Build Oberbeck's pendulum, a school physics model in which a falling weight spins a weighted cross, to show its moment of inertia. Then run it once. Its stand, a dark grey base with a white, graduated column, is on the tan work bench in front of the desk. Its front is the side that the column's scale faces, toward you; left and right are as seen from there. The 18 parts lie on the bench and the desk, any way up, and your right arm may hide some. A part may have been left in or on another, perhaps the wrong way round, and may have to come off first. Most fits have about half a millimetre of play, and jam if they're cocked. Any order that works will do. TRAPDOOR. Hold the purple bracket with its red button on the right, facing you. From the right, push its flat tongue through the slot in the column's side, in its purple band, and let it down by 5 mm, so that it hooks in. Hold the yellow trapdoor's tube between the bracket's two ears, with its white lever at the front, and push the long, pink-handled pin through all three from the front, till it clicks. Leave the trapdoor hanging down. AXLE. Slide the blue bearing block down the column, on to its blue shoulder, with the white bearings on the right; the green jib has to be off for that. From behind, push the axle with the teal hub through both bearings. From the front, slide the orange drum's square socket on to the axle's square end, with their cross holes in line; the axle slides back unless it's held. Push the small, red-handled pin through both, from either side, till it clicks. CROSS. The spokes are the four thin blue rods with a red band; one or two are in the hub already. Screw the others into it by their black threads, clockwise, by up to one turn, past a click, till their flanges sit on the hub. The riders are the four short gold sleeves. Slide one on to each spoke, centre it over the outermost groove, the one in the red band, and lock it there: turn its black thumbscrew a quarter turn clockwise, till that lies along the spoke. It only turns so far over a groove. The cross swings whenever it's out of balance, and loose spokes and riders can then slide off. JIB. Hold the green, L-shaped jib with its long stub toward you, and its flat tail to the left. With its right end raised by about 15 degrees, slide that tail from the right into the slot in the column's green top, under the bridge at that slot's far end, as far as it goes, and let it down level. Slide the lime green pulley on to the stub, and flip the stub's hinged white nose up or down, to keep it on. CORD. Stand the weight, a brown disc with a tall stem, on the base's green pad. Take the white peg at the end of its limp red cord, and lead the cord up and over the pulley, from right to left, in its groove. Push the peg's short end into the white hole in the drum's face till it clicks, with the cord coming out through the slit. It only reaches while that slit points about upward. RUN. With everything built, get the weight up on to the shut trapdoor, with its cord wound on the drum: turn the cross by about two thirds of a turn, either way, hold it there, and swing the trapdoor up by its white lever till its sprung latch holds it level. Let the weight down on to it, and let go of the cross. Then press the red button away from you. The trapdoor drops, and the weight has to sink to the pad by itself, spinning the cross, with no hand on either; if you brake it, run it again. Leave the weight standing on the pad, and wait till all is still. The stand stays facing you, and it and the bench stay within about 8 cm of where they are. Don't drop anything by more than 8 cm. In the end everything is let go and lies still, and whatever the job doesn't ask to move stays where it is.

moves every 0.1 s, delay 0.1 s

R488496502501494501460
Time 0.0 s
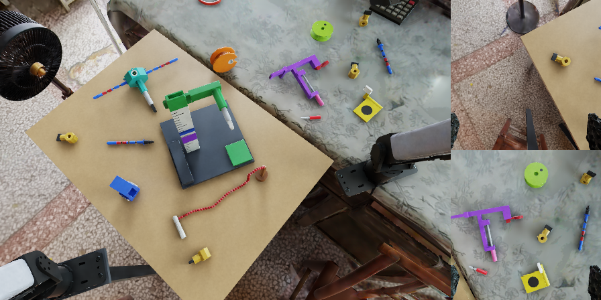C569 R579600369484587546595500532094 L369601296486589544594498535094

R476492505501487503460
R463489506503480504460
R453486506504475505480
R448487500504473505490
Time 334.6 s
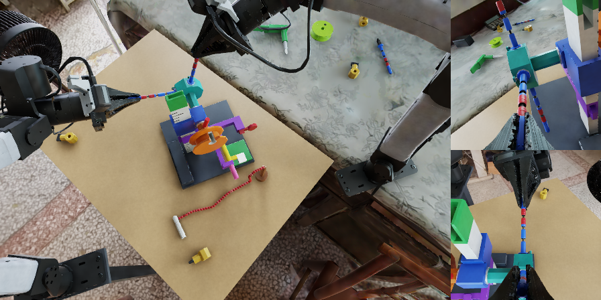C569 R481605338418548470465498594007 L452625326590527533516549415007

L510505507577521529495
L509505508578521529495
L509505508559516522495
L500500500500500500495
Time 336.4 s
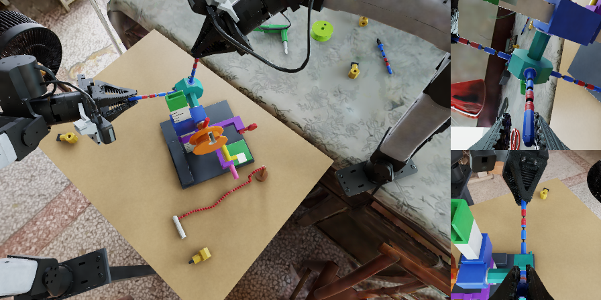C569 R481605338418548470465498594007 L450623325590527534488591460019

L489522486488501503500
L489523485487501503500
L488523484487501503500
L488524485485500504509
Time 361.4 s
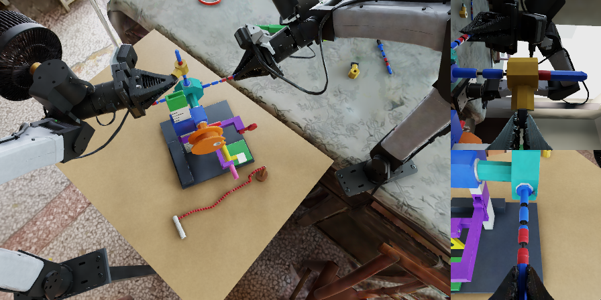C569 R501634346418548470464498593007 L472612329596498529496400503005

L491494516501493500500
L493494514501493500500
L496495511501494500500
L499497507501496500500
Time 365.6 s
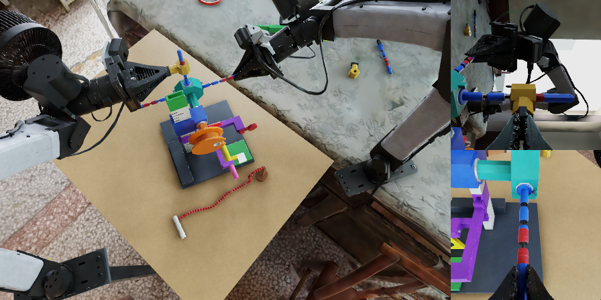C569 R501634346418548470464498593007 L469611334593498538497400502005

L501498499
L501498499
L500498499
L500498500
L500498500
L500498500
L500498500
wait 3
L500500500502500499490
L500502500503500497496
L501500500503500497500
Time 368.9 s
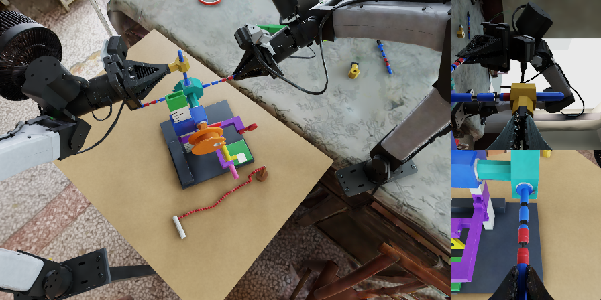C569 R501634346418548470464498593007 L469609333592495538495400499005

L500503500
L498507504498498501497
L496510506496496501497
L495511508496495501497
L495511508496495501497
L495511507496495501497
L495511507495495501497
L495511507495495501497
L495511507495495501497
L495511507495495501497
L495511507496496501497
L495511507496496501497
L495510507496496501497
L495510506496496501497
L496509505496497501497
L496509504496497501497
L496509504497497501497
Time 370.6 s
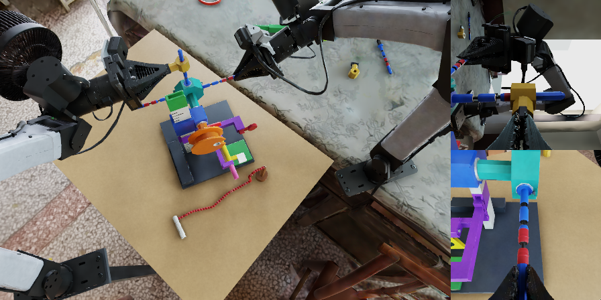C569 R501634346418548470464498593007 L469610334592495539495400499005

L496508504497498501497
L497506503497498501497
L498499502
L499494502
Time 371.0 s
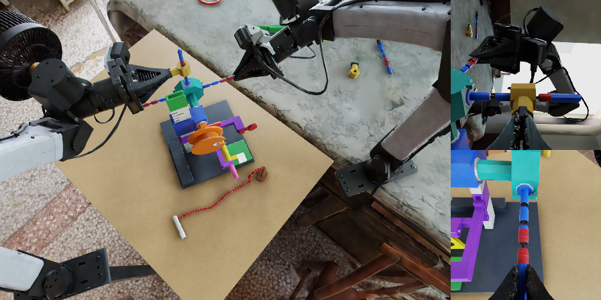C569 R501634346418548470464498593007 L469614334592499539497400504005

L499493502
L502490497504501499497
L505486492505504499497
L504487493506504499497
L502487494507503498497
L501486495507503498497
L501485494507503498497
L502485494507503498497
L502485494507503498497
L502485494507503498497
L501485495507503498497
L501485495507503498497
L501486495506503499497
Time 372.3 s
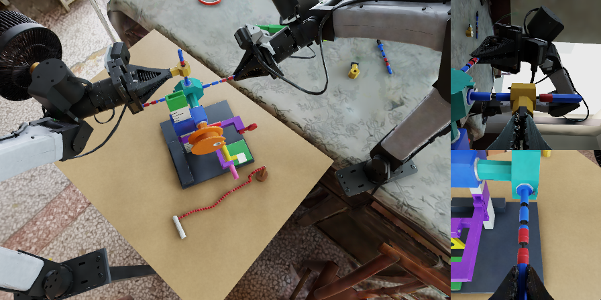C569 R501634346418548470464498593007 L469613334592498539496400503005

L502488495505502499497
L501490496504502499497
L501490496503502499497
L501492496503502500497
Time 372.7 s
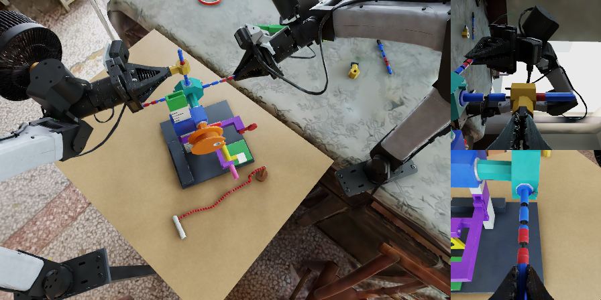C569 R501634346418548470464498593007 L469612334592496539495400501005

L501493497
L501494497
L501495497
L501496498
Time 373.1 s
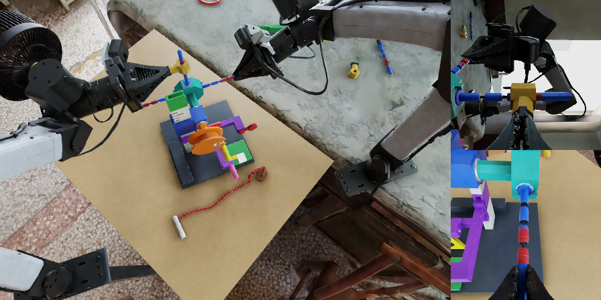C569 R501634346418548470464498593007 L469611333592495539495400500005

L501497498
L501498498
hold
L501501499
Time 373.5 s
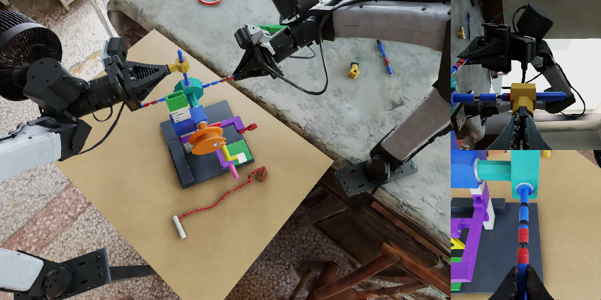C569 R501634346418548470464498593007 L469609333592495538495400498005

L501501499
L501502499
L501502499
L501502499
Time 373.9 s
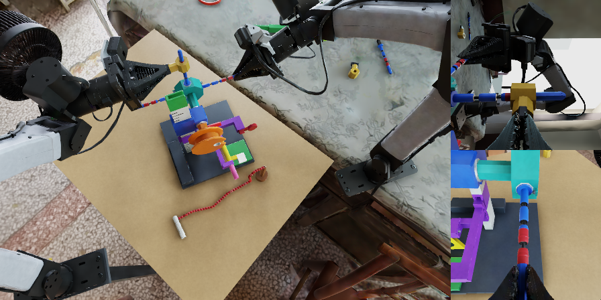C569 R501634346418548470464498593007 L469609333592495538495400498005

L501502499
L500502499
L500502499
L501502499
L501502499
L501502499
L501502499
L501501499498500501497
L500500499498500503497
L500500499498500503497
L500501499
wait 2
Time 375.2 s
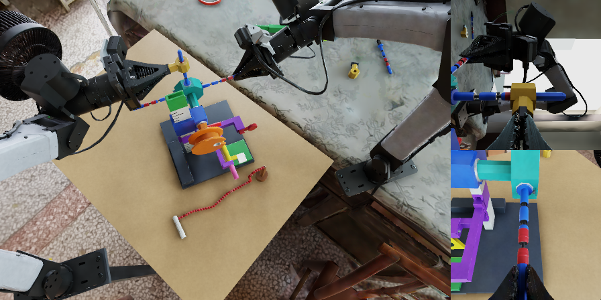C569 R501634346418548470464498593007 L469609333592497538497400499005

hold
hold
hold
hold
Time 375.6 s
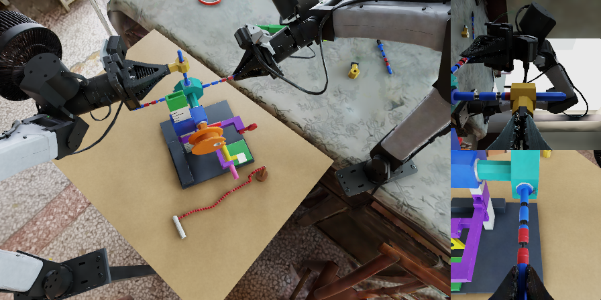C569 R501634346418548470464498593007 L469609333592498538498400499005

hold
hold
hold
hold
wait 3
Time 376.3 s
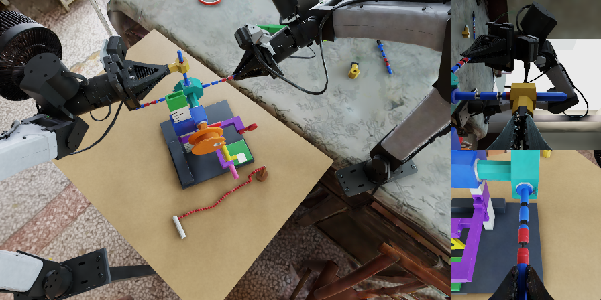C569 R501634346418548470464498593007 L469609333592498538498400500005

hold
L501501500515500506497
L501501500531500512497
L501501500543500516497
L501500500550499518497
L501500500553499520497
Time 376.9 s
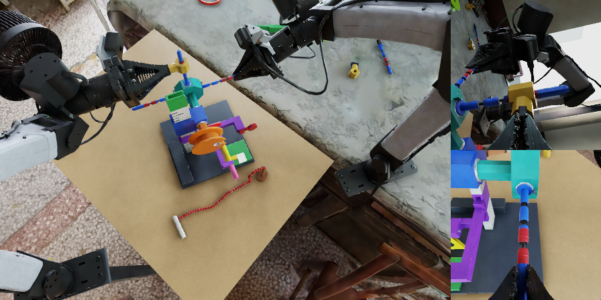C569 R501634346418548470464498593007 L469610333593498538511406468005

L501500500554499520497
L501500500555499521497
L501500500556499521497
L500500500556499521497
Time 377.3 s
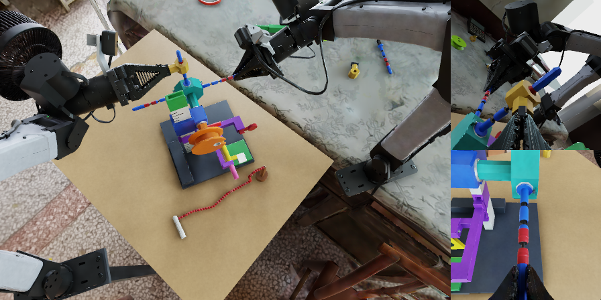C569 R501634346418548470464498593007 L469610333593498537528438427005

L500500500556499521497
L500500500556499521497
L500500500555499521497
L500500500540499515497
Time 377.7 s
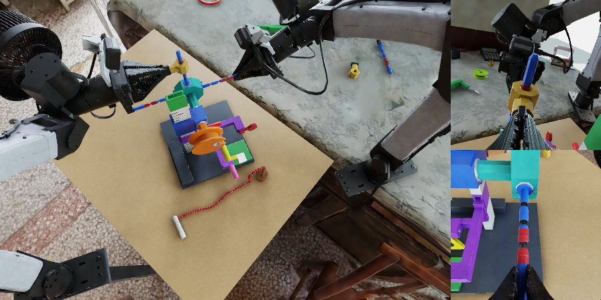C569 R501634346418548470464498593007 L469610332593498536536491407005

L500500501524500509497
L500500501512500504497
L500500500500500500497
hold
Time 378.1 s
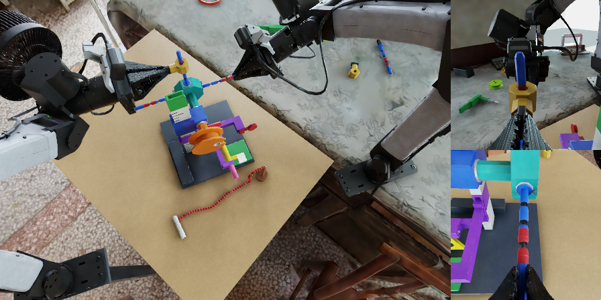C569 R501634346418548470464498593007 L470610332594498535535507407005

hold
hold
L495507510497495500526
L489514520493490501526
L488513517494490500518
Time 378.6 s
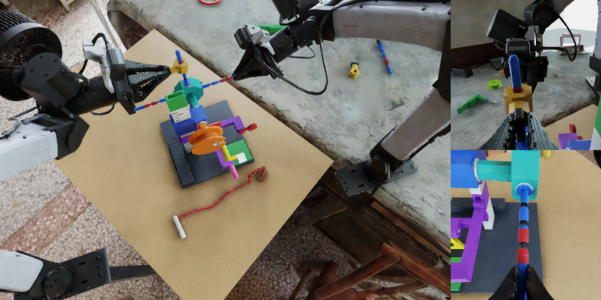C569 R501634346418548470464498593007 L470610332594499534534506406029

L487512514494491500500
L481514509493492500500
L475517504491493501500
L468507505493492499500
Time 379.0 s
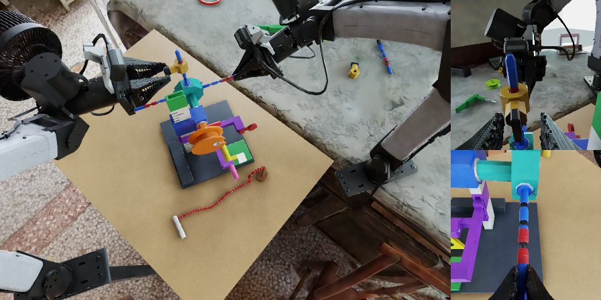C569 R501634346418548470464498593007 L469610331594499534534506406029

L464496510494490497500
L478482515494491493500
L493475517493492490500
L502480517495493489500
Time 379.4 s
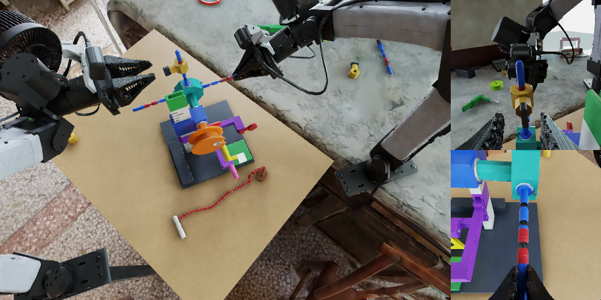C569 R501634346418548470464498593007 L463605330594497535535502406029

L503482519499494488500
L503495518499494490500
L501506520498494491500
L498509520496492493500
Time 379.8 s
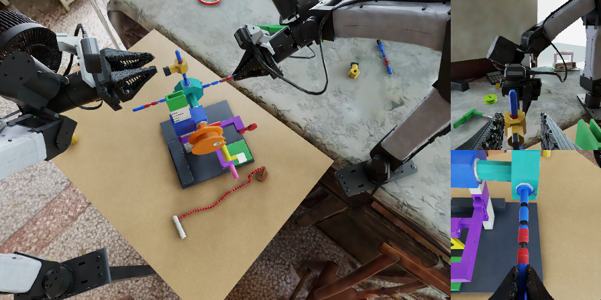C569 R501634346418548470464498593007 L466600329594489531532502405029

L498509518496493494500
L498510515497494494500
L497513517496494495500
L498516516495494496500
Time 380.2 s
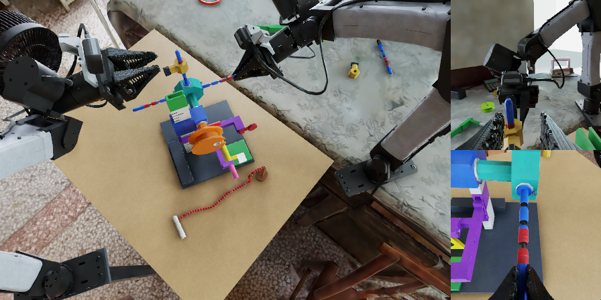C569 R501634346418548470464498593007 L468599329594484529530504405029

L498517514494495496500
L498517513495495496500
L498520514494495496500
L496520515494494497500
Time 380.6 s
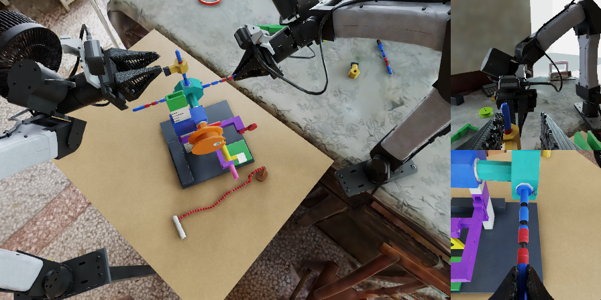C569 R501634346418548470464498593007 L469598328595482527528506404029

L496520515493494498500
L495520516492493498500
L495521516491493498500
L495521517491493498500
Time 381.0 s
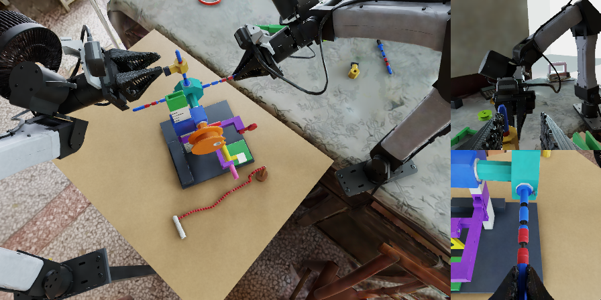C569 R501634346418548470464498593007 L469598328595481526528507404029

L495521517491493498500
L495518515492493498500
L494510513495493498500
L494501511498494498500
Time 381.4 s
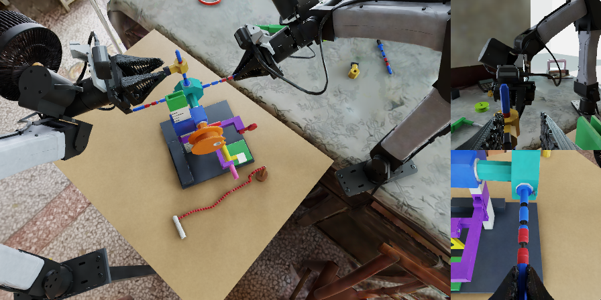C569 R501634346418548470464498593007 L469604330594483529529500404029

L496497508500495499500
L498498505500497499500
L499499503
hold
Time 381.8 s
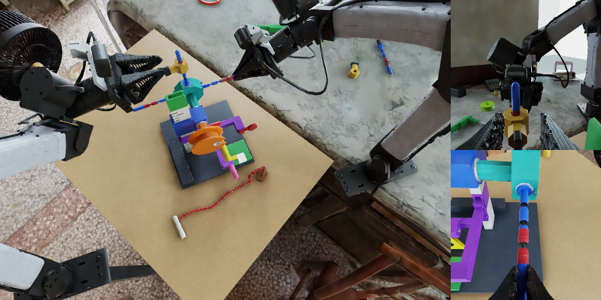C569 R501634346418548470464498593007 L468604331593482532533499406029

hold
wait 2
L505497508499499499500
L510496514498498498500
L511493518498497498500
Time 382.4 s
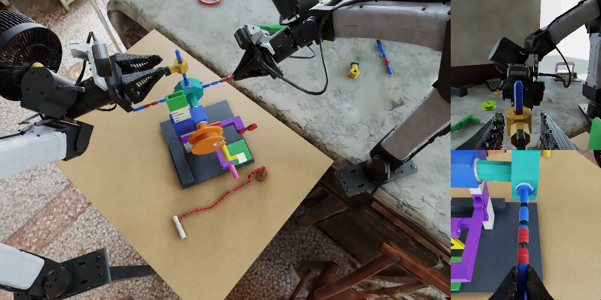C569 R501634346418548470464498593007 L468604333592482533534498406029

L514491513
L515491508500500499500
L516495505
L512498505
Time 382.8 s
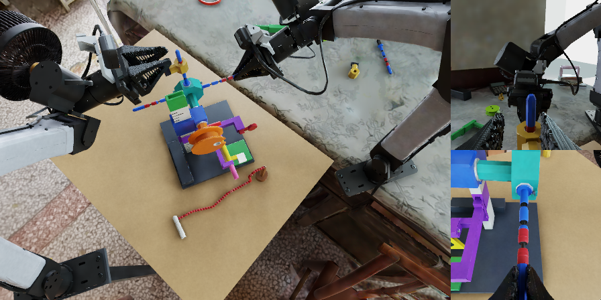C569 R501634346418548470464498593007 L472603336591479535535498406029

L510499503
L510497503499501501500
L512497503
L513497502500502501500
